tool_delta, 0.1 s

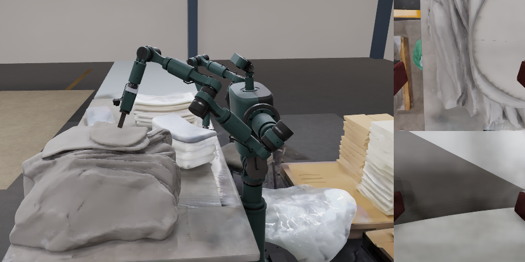R 46 937 2190, -6 94 -34, 51 -27 -82, 85. L -295 473 1418, -35 94 -3, -8 0 100, 85. Camera 971, 0 34 94, 100 0 0

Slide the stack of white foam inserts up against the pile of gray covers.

R488503504501499503501 L500500500500500500501
